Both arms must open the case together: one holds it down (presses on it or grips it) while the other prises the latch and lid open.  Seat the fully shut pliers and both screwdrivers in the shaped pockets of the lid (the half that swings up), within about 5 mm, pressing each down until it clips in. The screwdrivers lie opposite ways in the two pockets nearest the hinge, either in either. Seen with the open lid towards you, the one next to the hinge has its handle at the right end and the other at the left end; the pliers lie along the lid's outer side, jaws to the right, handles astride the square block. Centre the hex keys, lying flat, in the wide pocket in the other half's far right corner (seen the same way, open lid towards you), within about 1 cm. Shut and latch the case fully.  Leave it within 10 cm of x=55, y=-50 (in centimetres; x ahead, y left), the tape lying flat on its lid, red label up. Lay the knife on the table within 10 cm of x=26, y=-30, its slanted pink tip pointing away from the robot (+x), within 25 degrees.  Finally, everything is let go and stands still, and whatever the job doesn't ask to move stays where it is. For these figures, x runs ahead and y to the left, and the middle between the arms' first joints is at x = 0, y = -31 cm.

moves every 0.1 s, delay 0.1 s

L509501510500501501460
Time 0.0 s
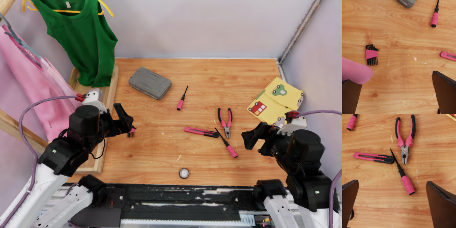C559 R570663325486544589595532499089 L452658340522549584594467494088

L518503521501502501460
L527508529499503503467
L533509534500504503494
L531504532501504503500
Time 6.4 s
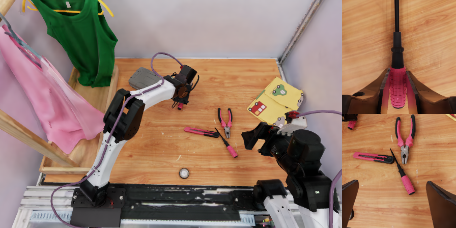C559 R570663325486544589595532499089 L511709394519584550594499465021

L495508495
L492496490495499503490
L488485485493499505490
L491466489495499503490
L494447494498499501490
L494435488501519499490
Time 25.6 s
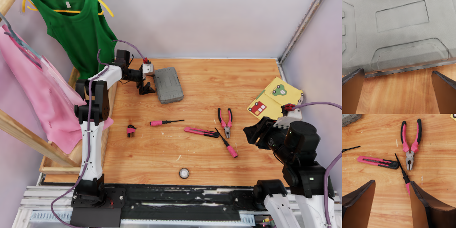C559 R567664333481546587593536502041 L478703417586548514506518402087

R481506565502488507493 L526503495471502486500
R481507564502488507500 L538500501482500483500
R481507563501488507500 L548496506493500481500
R481502563501488508500 L557493501498501483500
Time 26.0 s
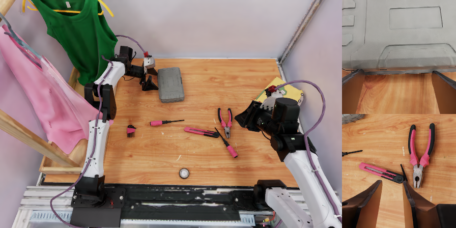C559 R562675350469555578590542506029 L482705422591541507507502400087

R480494566503488508500 L565487500502502484500
R480494568503488509500 L562479500504497488500
R480501566500488509500 L552478499505491491500
R479504566499488510500 L541477497503483494500
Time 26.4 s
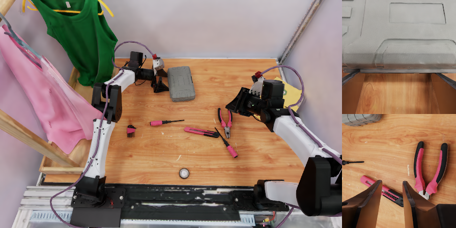C559 R557682368458559569586549510029 L497708422594531509510499400087

R478504567498487510500 L534474499502477496500
R478505565497487510500 L538481497502478499500
R478507562495487510500 L544488493501480501500
R479509554494488510500 L527494479495488512500
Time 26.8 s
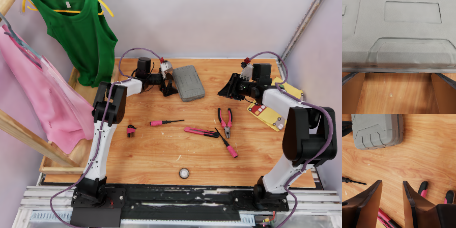C559 R553688390447559561581557514029 L506709419592531524526497403087

R481512547492488509500 L506500465488495522500
R482512540491489508500 L489492460484498525500
R483510537491489508500 L481485461484498526500
R484509532492490507500 L490464475491499519500
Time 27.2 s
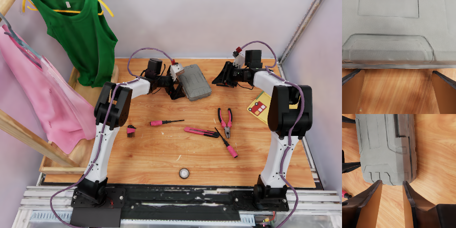C559 R549693409439558554575564517029 L511709411584548525532493405087

R484508527492490507500 L501442491499499512500
R486507521493491506500 L526442505505500505500
R486505517494492505500 L544450513507501501500
R488502512497493504500 L547470511507501499500
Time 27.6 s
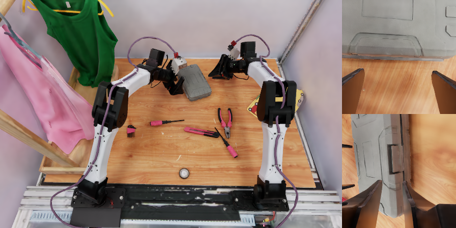C559 R546697422433557548571568518029 L511697412578557525534494406087

R489498511499494503500 L542500506502502500500
R490497503500495502500 L522534495495500503500
R491496498500495502500 L508545494493499505500
R492496493499495502500 L497543491491497506500
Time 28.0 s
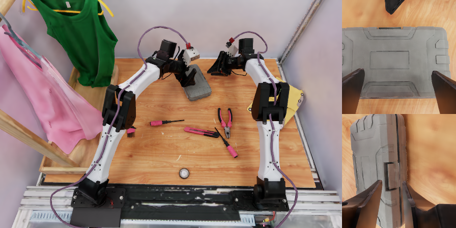C559 R546698428432556547570569519029 L523691415581553526531500405087

R491496493499495502500 L495539488491497507500
R491496494499496502500 L495534488492498506500
R492496495500496502500 L496532488492498505500
R492497496500496501500 L498528489493499504500
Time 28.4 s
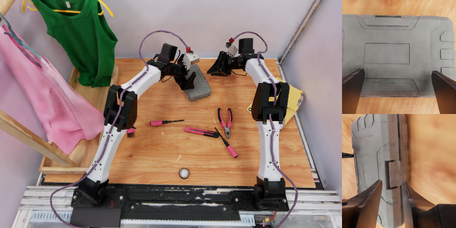C559 R545698427431556546569570519029 L522696415579557525532497405087

R494497497500497501500 L499523491495499504500
R496498498 L499521492495499503500
R498500498 L499521492495499503500
R501502499 L499520492496499503500
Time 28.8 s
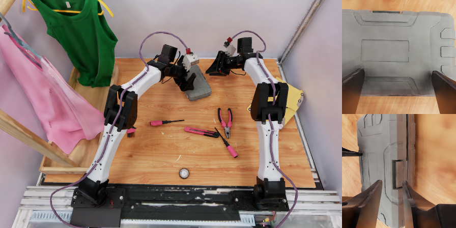C559 R543697426429555544568570522029 L522697414578557525533497405087

R502502500 L499520492495499503500
R502502500 L498519491495499504500
R502502500 L498519489494499504500
R502502500 L497519489494499504500
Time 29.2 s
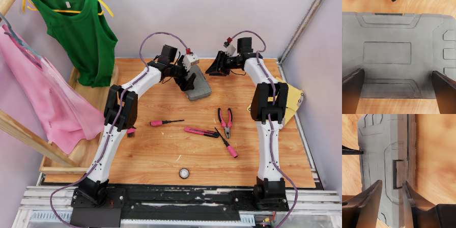C559 R543697426429555543567570522029 L522697415579556526533498406087

R501502500 L497519489493500504500
R502502500 L497519488493500504500
R501502500 L496519488493500504500
R501502500 L497519488493500504500
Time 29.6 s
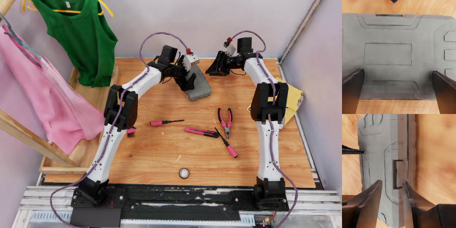C559 R543697426429555543567571522029 L522697416579556527533499406087

R501502500 L497518488493500504500
L497518488493500504500
L497518488493500504500
L497517489493500504500
L497518489493500504500
L497517489493500504500
R500499505502502500500 L497517489493500504500
R499498509503504500500 L497517489493500504500
R498497512505505501500 L497517489493500504500
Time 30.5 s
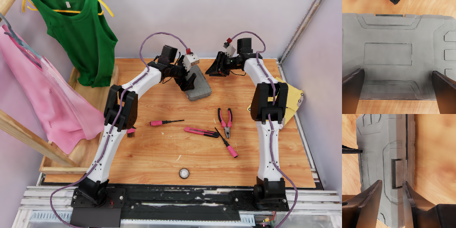C559 R543698426429555543567571521029 L522697416579556527533499406087

R498493513506505501500 L497517489493500504500
R496492511505505500500 L497517489493500504500
R495490509505504500500 L497517489493500504500
R493489507504504500500 L497517489493500504500
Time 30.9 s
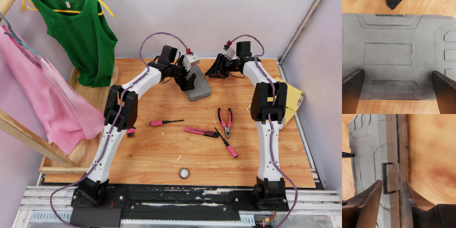C559 R543702427430554546568571519029 L522697416579556527533499406087

R493487506504503500500 L497517489493500504500
R493483506504502500500 L497517489493500504500
R494478507506501499500 L497517489493500504500
R496478507506501499500 L497517489493500504500
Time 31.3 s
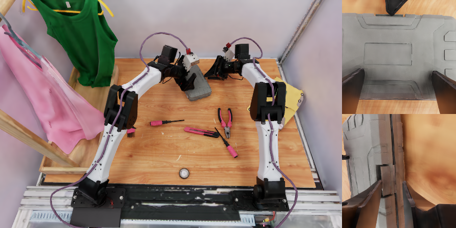C559 R542704427430555546568572517029 L522697416579556527533499406087

R496478507506501499500 L497517489493500504500
R496478507505501499500 L497517489493500504500
R496478506505501500500 L497517489493500504500
R497479505505501500500 L497517489493500504500
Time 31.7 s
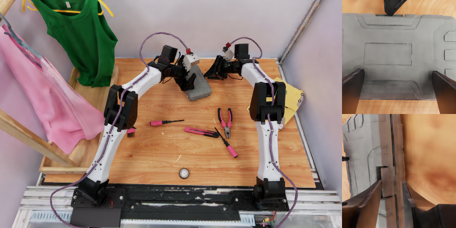C559 R542704427431555547568571517028 L522697416579556527533499406087

R497479505505500500500 L497517489493500504500
R499483504504500500500 L497517489493500504500
R501491503 L497517489493500504500
R503499502 L497517489493500504500
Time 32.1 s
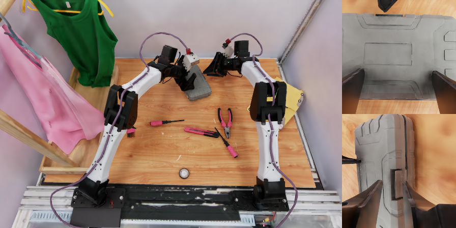C559 R541698428431553549568570521028 L522697416579556527533499406087

R503503500 L497517489493500504500
R503505500 L497517489493500504500
R502506499 L497517489493500504500
R502505499 L497517489493500504500
R502505499 L497517489493500504500
R502505499 L497517489493500504500
R502505499 L497517489493500504500
R501505499 L497517489493500504500
R501505499 L497517489493500504500
R500505499 L497517489493500504500
R500505499 L497517489493500504500
R500505499 L497517489493500504500
R500505499 L497517489493500504500
R500505499 L497517489493500504500
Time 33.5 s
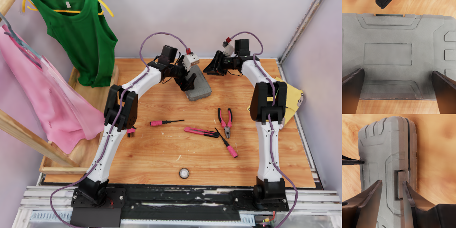C559 R541697429431553549568570521028 L522697416579556527533499406087

R501510500 L497517489493500504500
R501514502501500500500 L497517489493500504500
R502519501500500500500 L497517489493500504500
R502524499499500500500 L497517489493500504500
R502528497497500499500 L497517489493500504500
R502527497497500499500 L497517489493500504500
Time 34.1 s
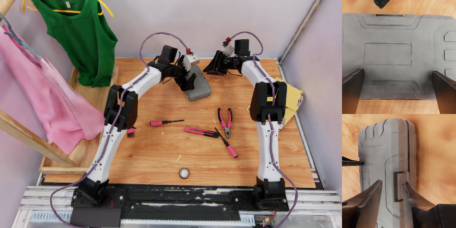C559 R541698429431552550568570522028 L522697416579556527533499406087

R503526497497501499500 L497517489493500504500
R503524496497501499500 L497517489493500504500
R503524496497501499500 L497517489493500504500
R503524496497501499500 L497517489493500504500
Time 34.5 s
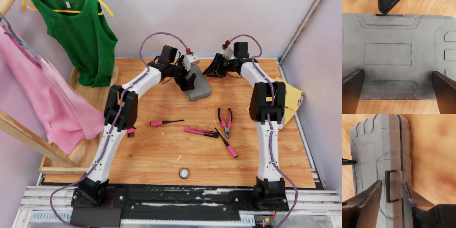C559 R541701428431554549568570520028 L522697416579556527533499406087

R503523497497501499500 L497517489493500504500
R503523497 L497517489493500504500
R503521497 L497517489493500504500
R503519498 L497517489493500504500
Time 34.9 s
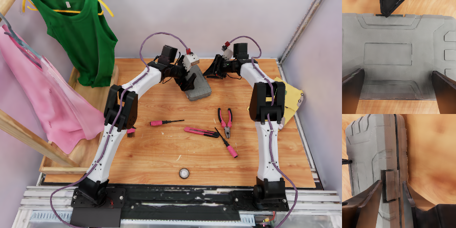C559 R541703428431554548569570519028 L522697416579556527533499406087

R502518497 L497517489493500504500
R502518497 L497517489493500504500
R502518497 L497517489493500504500
R502518497 L497517489493500504500
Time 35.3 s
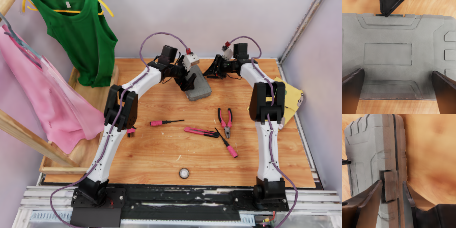C559 R541703428432554549569570519028 L522697416579556527533499406087

R500516496 L497517489493500504500
R501514496 L497517489493500504500
R501514496497500499500 L497517489493500504500
R501513496497500499500 L497517489493500504500
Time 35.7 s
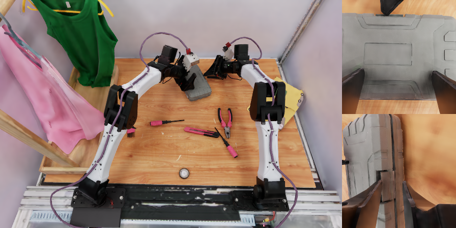C559 R542704429431553549568571520029 L522697416579556527533499406087

R501513496497500498500 L497517489493500504500
R502513496497501498500 L497517489493500504500
R502513496496501498500 L497517489493500504500
R507516497496502497500 L497517489493500504500
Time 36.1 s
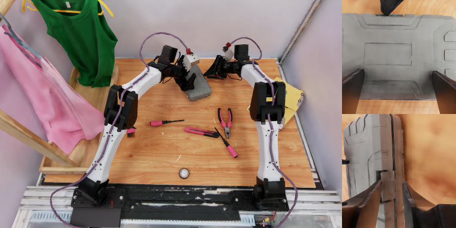C559 R542704429430552549568571520029 L522697416579556527533499406087

R512519498496504495500 L497517489493500504500
R516522499496505494500 L497517489493500504500
R518524500495505493500 L497517489493500504500
R523524503496507491500 L497517489493500504500
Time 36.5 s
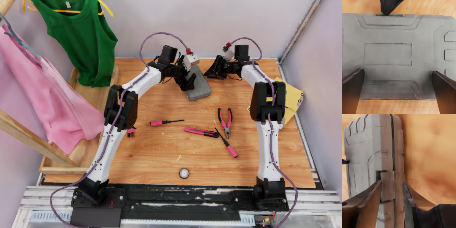C559 R542704429430552549567571521029 L522697416579556527533499406087

R530524506497509489500 L497517489493500504500
R537524510498511488500 L497517489493500504500
R546525513499513486500 L497517489493500504500
R550524515500514486500 L497517489493500504500
R554524516500515485500 L497517489493500504500
R553525516500515485500 L497517489493500504500
R549525514499514486500 L496517489493500504500
